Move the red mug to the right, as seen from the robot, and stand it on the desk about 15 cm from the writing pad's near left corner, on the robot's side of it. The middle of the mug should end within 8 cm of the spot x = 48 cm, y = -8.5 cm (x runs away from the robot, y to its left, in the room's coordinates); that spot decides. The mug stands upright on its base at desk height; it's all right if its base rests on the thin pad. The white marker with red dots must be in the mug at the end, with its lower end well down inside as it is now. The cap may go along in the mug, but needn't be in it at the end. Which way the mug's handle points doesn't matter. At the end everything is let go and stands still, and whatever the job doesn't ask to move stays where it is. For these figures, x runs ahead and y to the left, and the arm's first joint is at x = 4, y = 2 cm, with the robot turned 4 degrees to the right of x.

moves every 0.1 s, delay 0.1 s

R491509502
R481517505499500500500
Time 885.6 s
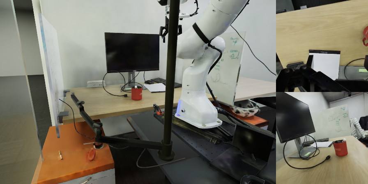C516 R555496526507598518403511480088e578430397

R471527508498500501500
R463534509497500502500
R460537509496500503500
R460538509496500503500
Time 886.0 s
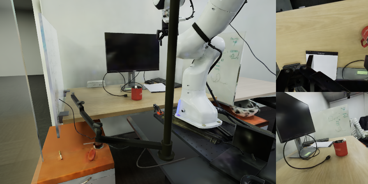C516 R549502528508598516403511479088e577428401

R460538509496500503500
R461538509496500503500
R461538509496500503500
R461539509495500504500
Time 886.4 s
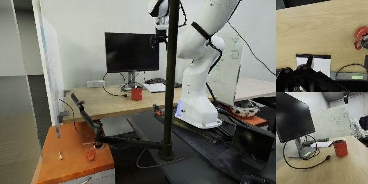C516 R539513530506599512403509478088e574424411

R461538508495501504500
R462539509495501504500
R462538510495501503500
R462538510495500503500
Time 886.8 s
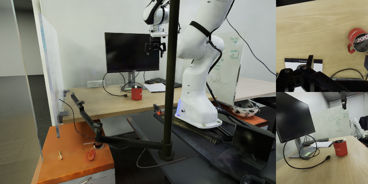C516 R529525532504600508403506477088e571421422

R463538510495500503500
R464540510496501503500
R465540510496501503500
R466541510496501503500
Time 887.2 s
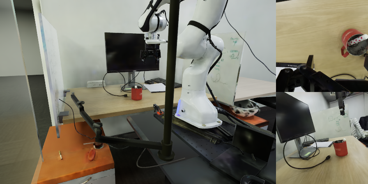C516 R521536534503600503403503476088e566420434

R468540509497501503500
R471537509498501502500
R475531507498501502500
R479525506
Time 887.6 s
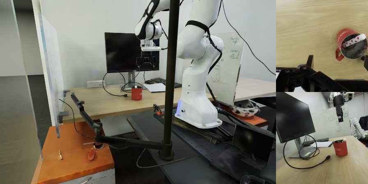C516 R514548536501600501403502476088e561421445

R483520505
R485516504
R487513503
R489510502
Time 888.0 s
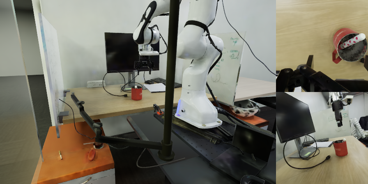C516 R511555537501600499403501476088e558423452

R490509502
R490508502
R490508502
R491508502
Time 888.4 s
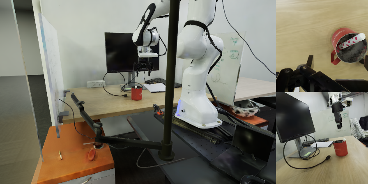C516 R509558537500600499403500476088e557423454

R492505502
R494503502
R495501501
R495499501
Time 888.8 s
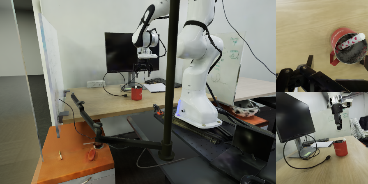C516 R508559537500600499403500476088e556424456

R495499501
R495499501
R496499501
R498500500
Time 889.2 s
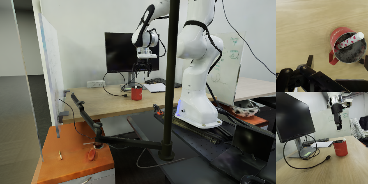C516 R507559538500600499403500476088e556424456

hold
hold
hold
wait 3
R501507502500500500460
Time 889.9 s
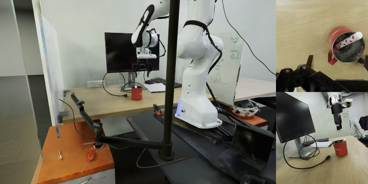C516 R507559538500600500403500477088e556424456

R500515503500500500460
R499528503500500500460
R498538503500500500460
R498533502500500500462
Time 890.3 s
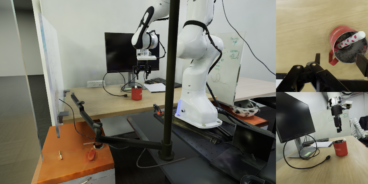C516 R507563539500600500403500477062e555425459

R499533501499501500472
R499529501499501500481
R499525501500500500490
R499522502
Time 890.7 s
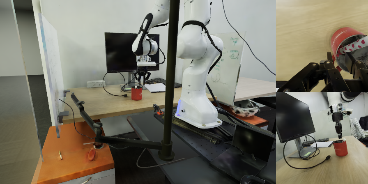C516 R507573539500600500403500477029e552428466

R498516502
R498513501
R499511502
R499510501
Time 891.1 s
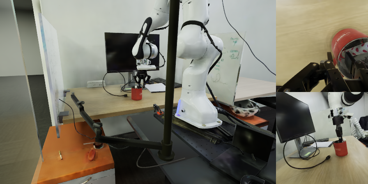C516 R506579539500600500403500477029e550430470

R499510501
R499510501
R499510501
R499507501
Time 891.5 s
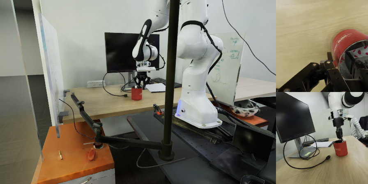C516 R506582539500600500403500477029e550432472

R500504501
R500502501
hold
hold
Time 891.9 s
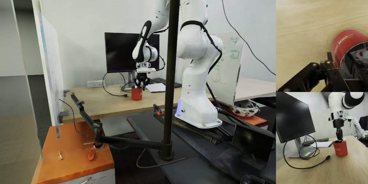C516 R506583539500600500403500477029e549432473

hold
R500499501500500500471
R500500501500500500471
R500500500500500500474
R500500500500500500484
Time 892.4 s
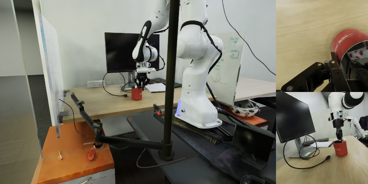C516 R506583539500600500403500477011e549432473

R500500499500500500493
R500500499499500499495
R500500499499500499495
R500500499499500499495
hold
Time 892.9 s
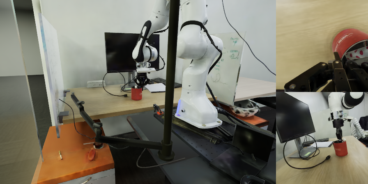C516 R506583539500600500403500477006e549432473

hold
hold
hold
R501493499
R502486499
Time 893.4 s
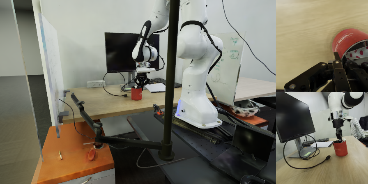C516 R506583539500600500403500477006e549432473

R506474500
R511463501
R510464501
R509469500
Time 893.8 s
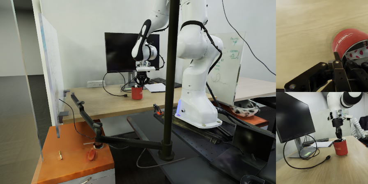C516 R507580539502600498403502477006e549432472

R507477498
R506485497
R505488496
R505489496
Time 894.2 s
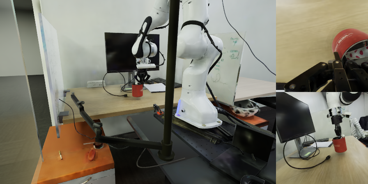C516 R508576540502600499403502477006e551430469

R505489496
R503490496
R501493496
R499497497
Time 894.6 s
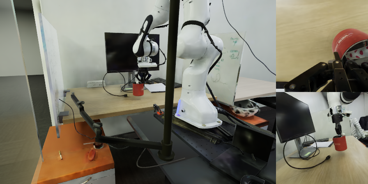C516 R509574540501600499403501477006e552429467

R498500498
R498502500
R499503502
R499503502
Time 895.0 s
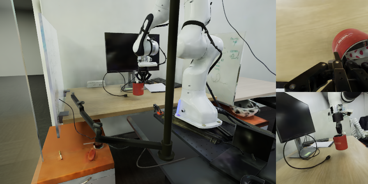C516 R509573539501600499403500476006e553428466

R499503503
R499503502
R499503502
R499502502
R499502502
R499502502
R499502503
R498501503
R498501503
R499500503
hold
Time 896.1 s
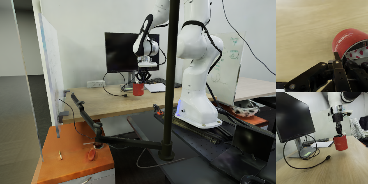C516 R509573539501600499403500477006e553428466

hold
hold
R514497500
R527494499
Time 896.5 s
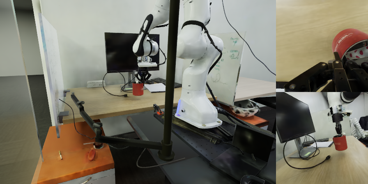C516 R509573540500600499403500477006e553428467

R541492501
R550490500
R551488498
R551488497
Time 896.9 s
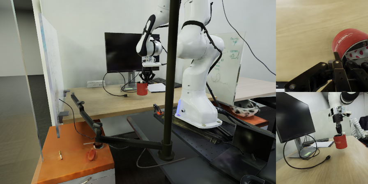C516 R519574543501600499403500477006e555428467

R550488496
R547489495
R547492497
R547495498
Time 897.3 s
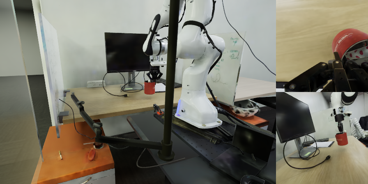C516 R533572545501600499403501477006e559427465

R545497498
R539505498
R531510498
R523514499
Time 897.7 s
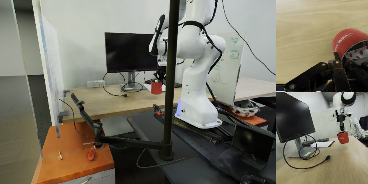C516 R547573546501600498403501478006e562427466

R517517499
R512515500
R508515499
R504513499
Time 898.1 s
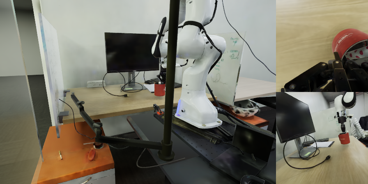C516 R552577546501600498403500477006e563428468

R502512500
R501512500
R501511500
R501511500
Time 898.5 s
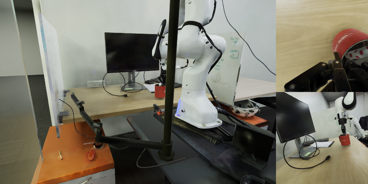C516 R553580546501600498403500477006e563429471

R501509500
R501506501
R501503501
R501502501
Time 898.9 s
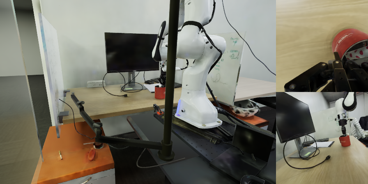C516 R553583546501600498403500477006e563430473

R501502501
R501502501
R501502500
R501502498
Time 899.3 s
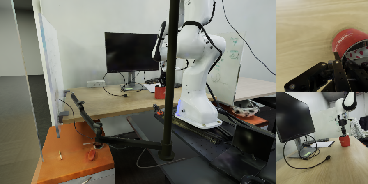C516 R553583547501600499403500477006e563430473

R501501497
R501501497
R501501497
R501501497
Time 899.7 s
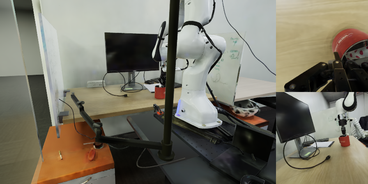C516 R553583547500600500403500477006e563430473

R501501497
R501501497
R500501497500501500523
R500501497500501500523
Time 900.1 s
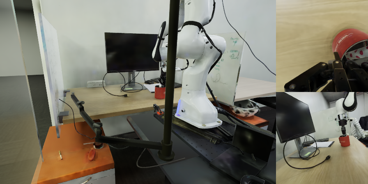C516 R553583547500600500403500477006e563430473

R500500497500500500522
R499499501500500500513
R498497503
R498497504
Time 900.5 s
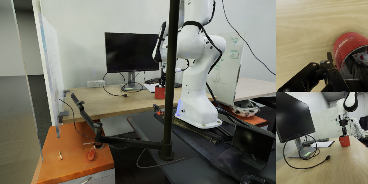C516 R554584545500600499403500477029e563430473

R498497504
R498497504
R498497503
R498498502
R498499500
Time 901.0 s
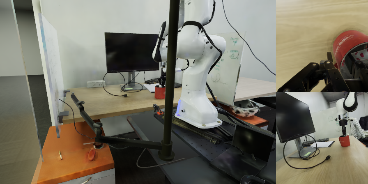C516 R553583546500600500403500477029e563430473

hold
R499485498
R499470498
R500448498
R500429497
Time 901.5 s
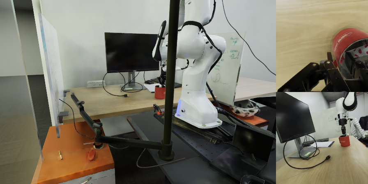C516 R553580547500600500403500477029e563429470

R501425495499500500540
R501427493500500500540
R502451492500500500540
R502473492499500500540
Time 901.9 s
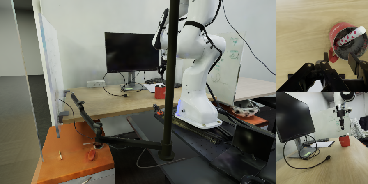C516 R552560548500600501403500477045e565423456

R503492492498500499538
R503502492498500499530
R503505493498500499521
R502505494498500499512
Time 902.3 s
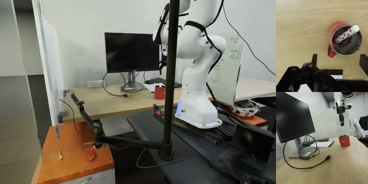C516 R552555548499600501403500477080e566422450

R502504495
R502502498
R502501500
hold
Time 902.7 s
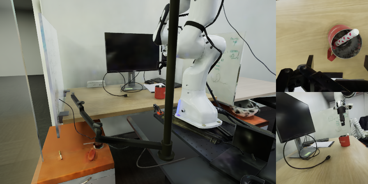C516 R553556546500600500403500477088e566422450

hold
hold
hold
hold
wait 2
